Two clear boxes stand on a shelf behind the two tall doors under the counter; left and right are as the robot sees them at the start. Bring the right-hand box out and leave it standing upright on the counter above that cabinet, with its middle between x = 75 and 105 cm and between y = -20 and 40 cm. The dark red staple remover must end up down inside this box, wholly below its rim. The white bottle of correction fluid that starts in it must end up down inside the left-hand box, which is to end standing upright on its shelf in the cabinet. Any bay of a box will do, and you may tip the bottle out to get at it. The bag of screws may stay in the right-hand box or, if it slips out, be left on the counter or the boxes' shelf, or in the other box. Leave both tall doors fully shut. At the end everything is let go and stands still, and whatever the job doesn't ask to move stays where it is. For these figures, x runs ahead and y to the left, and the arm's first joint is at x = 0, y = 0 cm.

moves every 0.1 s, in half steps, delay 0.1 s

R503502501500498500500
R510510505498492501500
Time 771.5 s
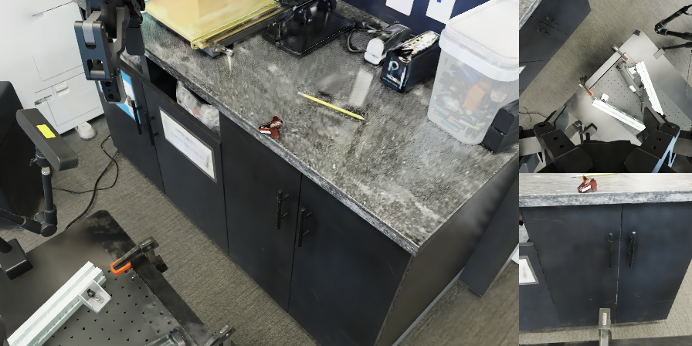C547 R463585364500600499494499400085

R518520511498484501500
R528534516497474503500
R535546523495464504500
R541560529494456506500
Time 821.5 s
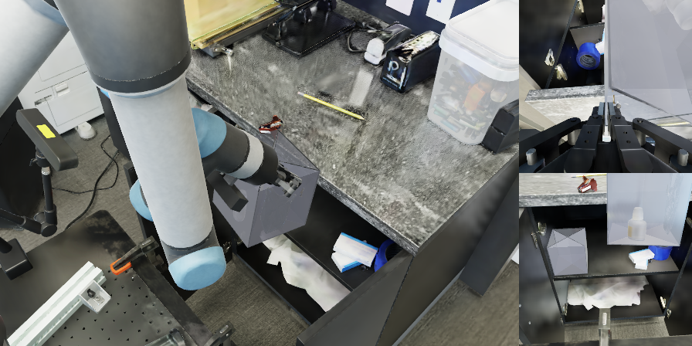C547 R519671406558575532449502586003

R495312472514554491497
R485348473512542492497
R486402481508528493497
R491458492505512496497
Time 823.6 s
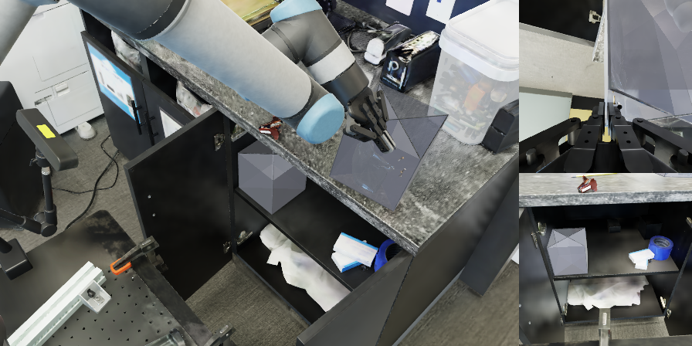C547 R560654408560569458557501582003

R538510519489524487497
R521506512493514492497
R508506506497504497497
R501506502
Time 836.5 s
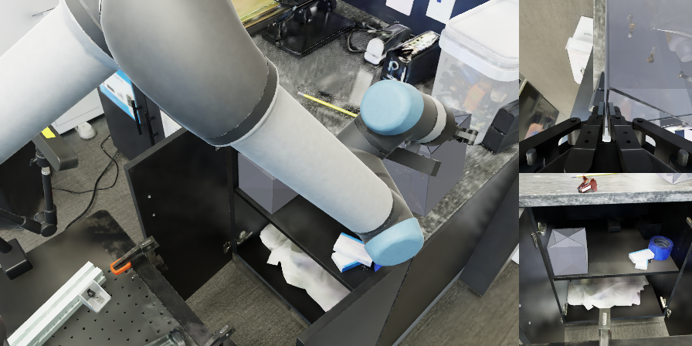C547 R591653416563561548429522566003

R490452509479498475497
R489454510478498471497
R487454511475498468497
R491462511481498474497
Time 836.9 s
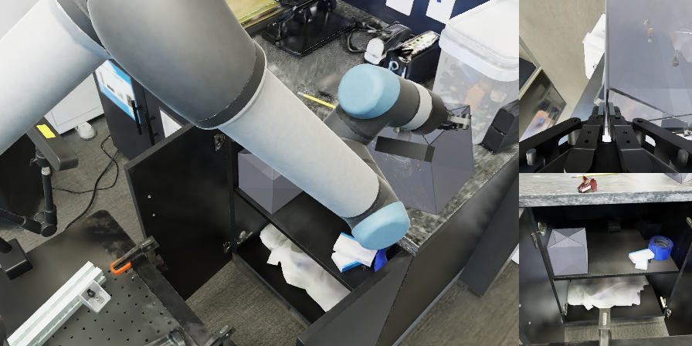C547 R590648416570558541432538563003

R489466512479498475497
R485468513478498471497
R478470516469500464497
R478478516470500466497
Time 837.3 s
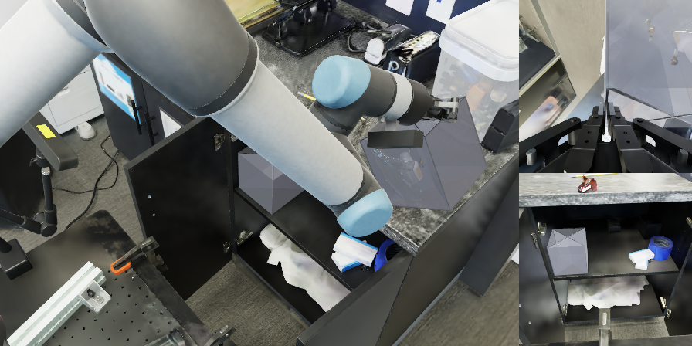C547 R587644418579551533440558555003

R474488519470498466497
R474496519470498466497
R473504519471498467497
R474506519473500469497
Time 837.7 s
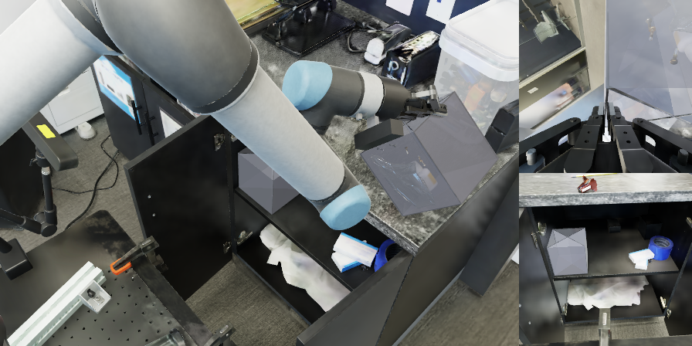C547 R582643420590537524456581540003

R480504515480498477497
R484506516483500478497
R484508516483498478497
R480512517481500474497
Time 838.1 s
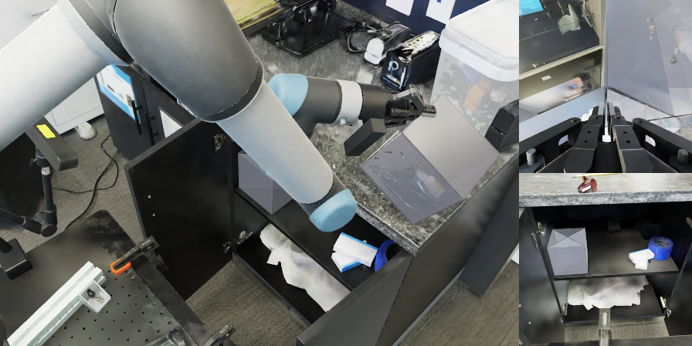C547 R579646422594527519469591528003

R480512515482498476497
R480514517483500478497
R480514517483498480497
R483510514486500483497
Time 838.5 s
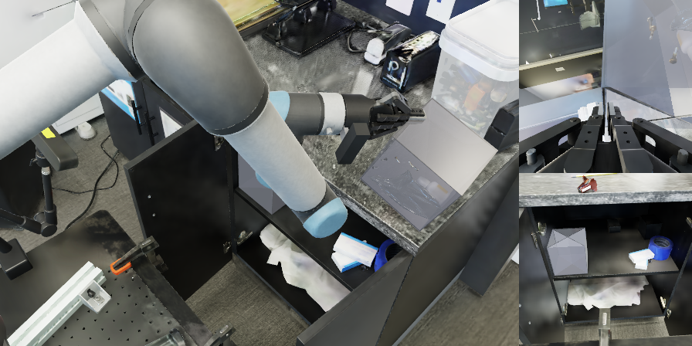C547 R576650424597516517481597516003

R485510513486500483497
R485512513486500483497
R482518516486498481497
R481516514486498481497
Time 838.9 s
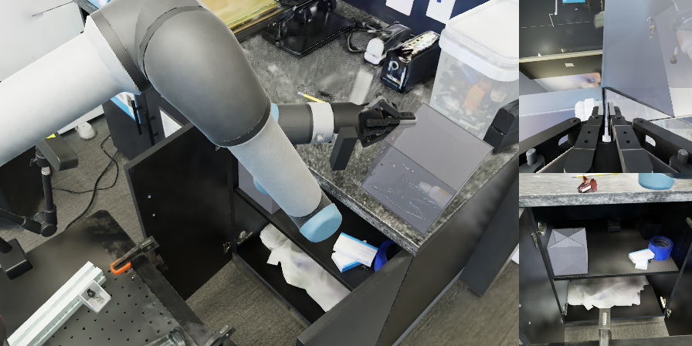C547 R573654426598508516491599507003

R489508512492498488497
R489504510490500489497
R487504513489500487497
R485504511489500485497
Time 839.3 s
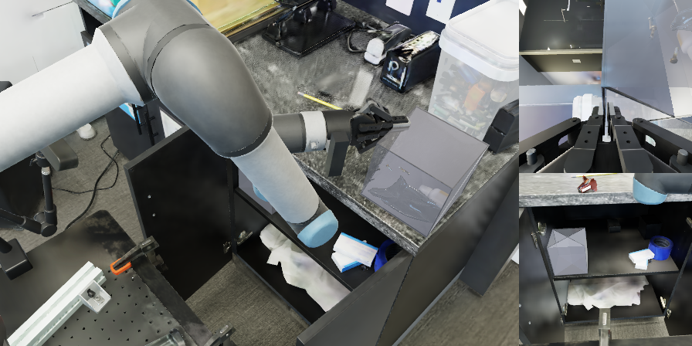C547 R571657427599502516498600500003

R485500513489498485497
R485498513488498483497
R484498516486500481497
R485498513486500483497
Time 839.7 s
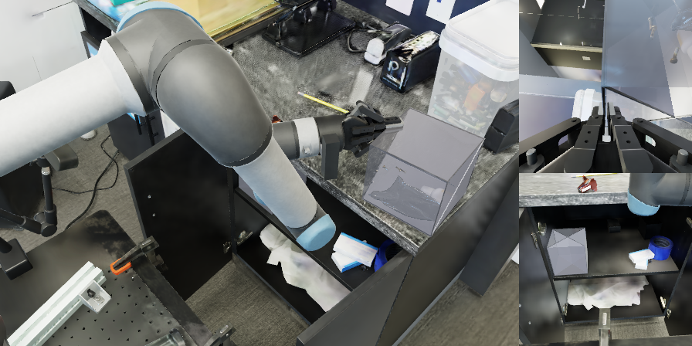C547 R568659428598494516508599492003

R487496511490500489497
R489496510492498488497
R491496511492498488497
R491498511492498488497
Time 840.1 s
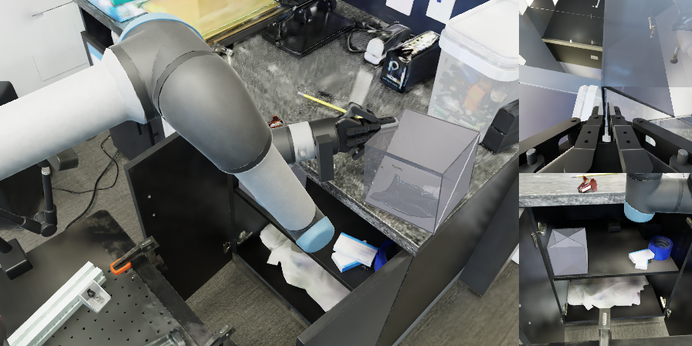C547 R566659430598488517515598485003

R491496511493500490497
R491496511493500490497
R493496511493500490497
R494496508495498491497
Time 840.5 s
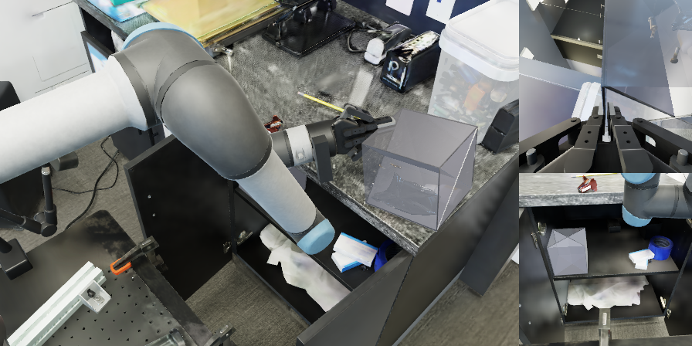C547 R566660431597484517520596480003

R492496509495498491497
R492496509495498491497
R494496508495500491497
R494494508496500493497
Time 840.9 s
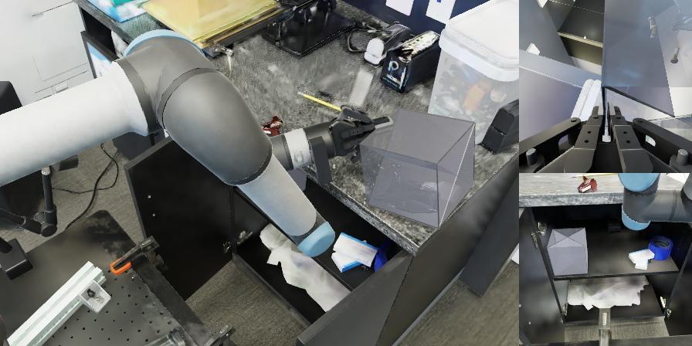C547 R565661431596480519525594476003

R494494508496500493497
R496494506496500495497
R496494506496498495497
R494494508496498493497
